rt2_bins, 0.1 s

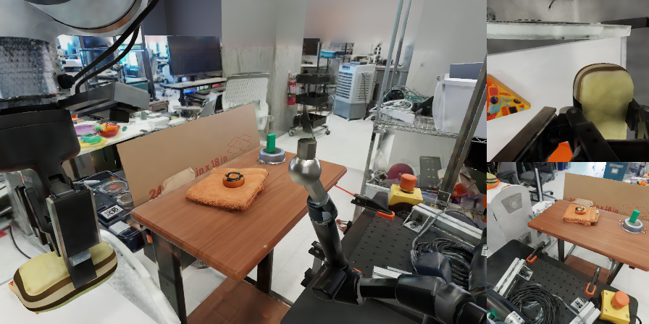R 437 542 173, -25 2 -97, -97 -2 25, 42. Camera 157 597 392, 60 -69 -40, -76 -65 0

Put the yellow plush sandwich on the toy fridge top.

0 128 126 119 128 128 128 247
